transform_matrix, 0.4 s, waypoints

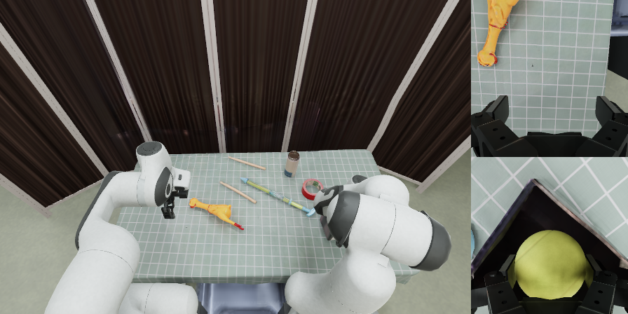R 373 -431 78, 0 0 -100, -66 -75 0, 62. L 331 251 313, -1 1 -100, -100 -1 1, 85. Camera -116 -9 1147, 63 3 -77, 1 -100 -3
right matrix: 0.754 -0.657 -0.005 0.373 -0.657 -0.754 -0.002 -0.431 -0.002 0.004 -1.000 0.078; gripper: 0.062
left matrix: 0.005 -1.000 -0.010 0.331 -1.000 -0.005 0.006 0.251 -0.006 0.010 -1.000 0.313; gripper: 0.085

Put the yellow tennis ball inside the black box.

right matrix: 0.754 -0.657 -0.004 0.375 -0.657 -0.754 -0.002 -0.433 -0.002 0.005 -1.000 0.072; gripper: 0.077
